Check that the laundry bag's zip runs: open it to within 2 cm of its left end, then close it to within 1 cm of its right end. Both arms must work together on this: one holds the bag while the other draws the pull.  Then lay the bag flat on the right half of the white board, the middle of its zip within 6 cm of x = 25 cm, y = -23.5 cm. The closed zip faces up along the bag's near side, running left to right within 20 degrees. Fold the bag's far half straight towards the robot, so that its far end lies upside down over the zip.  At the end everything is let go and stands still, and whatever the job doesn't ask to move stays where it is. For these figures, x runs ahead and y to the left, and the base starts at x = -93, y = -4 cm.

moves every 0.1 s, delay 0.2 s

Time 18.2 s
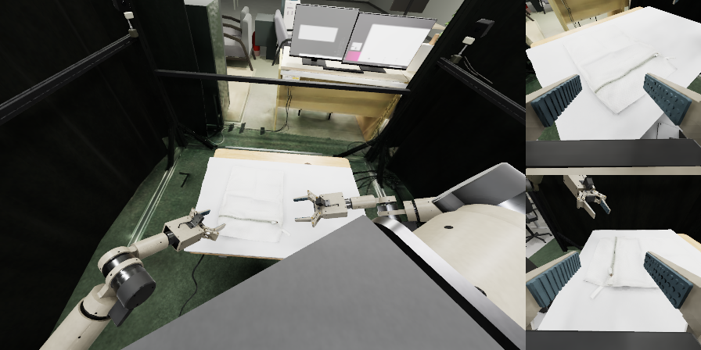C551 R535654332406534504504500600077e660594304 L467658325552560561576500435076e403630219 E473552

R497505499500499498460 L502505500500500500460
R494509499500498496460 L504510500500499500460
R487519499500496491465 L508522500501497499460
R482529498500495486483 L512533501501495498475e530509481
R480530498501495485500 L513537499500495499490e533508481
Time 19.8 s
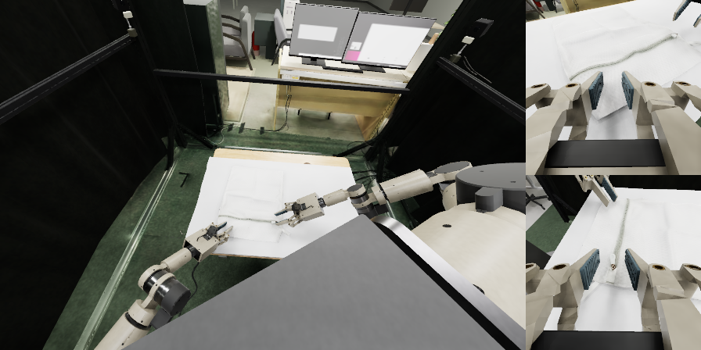C551 R523674330422562494492500600034e642594328 L474680325547557567582500443025e418633209 E473552

R491510499 L500505500
R493508499 L500504500
R497505500 L500502500
R499501500
hold
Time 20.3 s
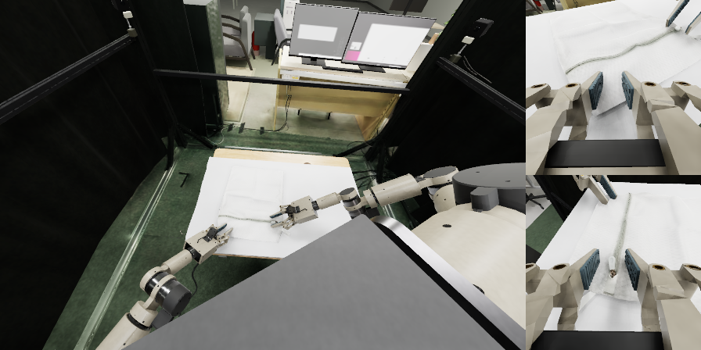C551 R519679330422562493492500600034e638598328 L474682325547557567582500443025e418634209 E473552

hold
R500500500500501501465 L500501500
R500500500500501501465 L500502500
R500500499500500500477
R500500500500500500490
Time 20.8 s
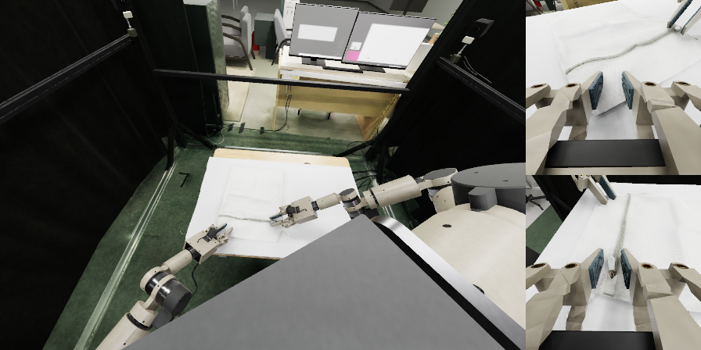C551 R519679330421561494493500600010e638599328 L474682325547557567582500443025e418634209 E473552

R500500500500500500490
R500500500500500500490
L500502499
L500503499
L500503499
L500502499
L500502499
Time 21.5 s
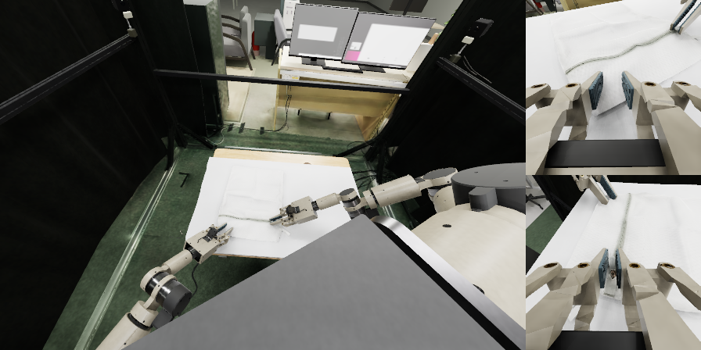C551 R519679330421562494492500600010e638599328 L474682325547557568582500443025e418634209 E473552

L500502499
L500502499
L500502499
L500502499
L499502499
L499502499
L500502499
L500502499
L500502499
L500502499
L500502499
R494499500 L500502499 B501501506
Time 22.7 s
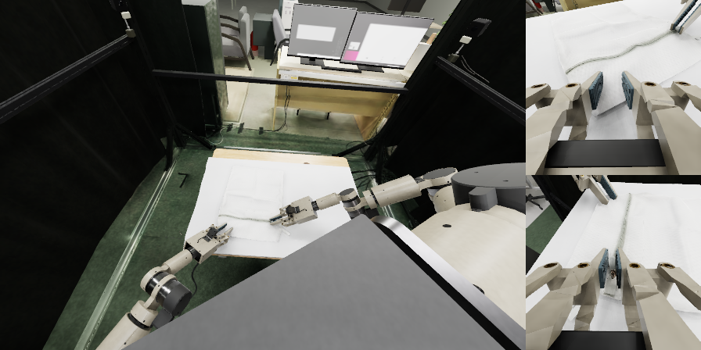C551 R518679330421562494492500600010e637599329 L474682325547557568582500443025e418634209 E473552

R488499501 L500502498 B501501507
R477498502 L501502498 B501501506
R468499503 L500503499
R460499503 L500503499
R456499503 L500502499
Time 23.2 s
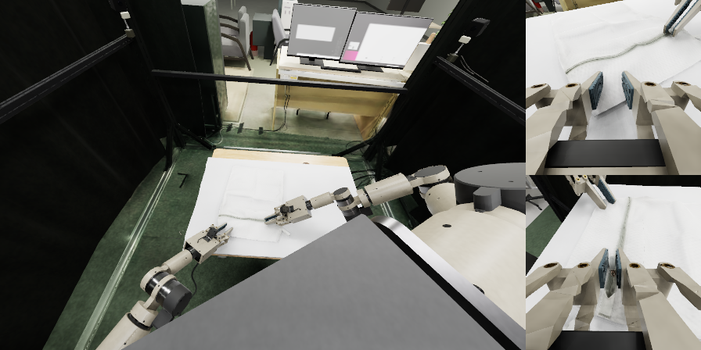C551 R509679331422562494492500600010e629601332 L474682325547556568582500443025e418634209 E473552

R455498503 L499502498
R455499503 L499502498
R454499503 L500503499
R454499503 L500503499
R455499504 L499502498
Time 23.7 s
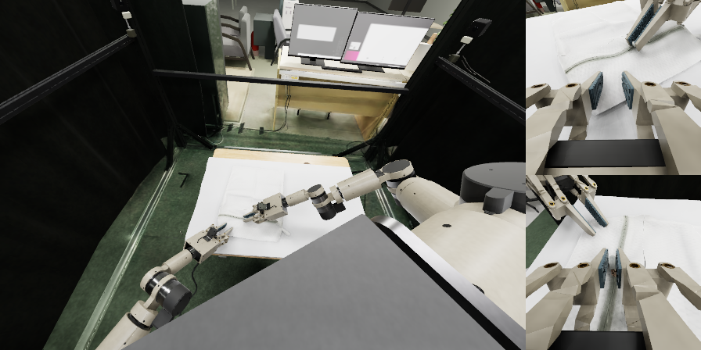C551 R485679333422562494492500600010e608603338 L474682325547557568582500443025e418634209 E473552

R455499503 L499502498
R457499503 L500502499
R458499503 L500502499
R469499502 L500502498e495500501
R481498501 L500502498e495500501
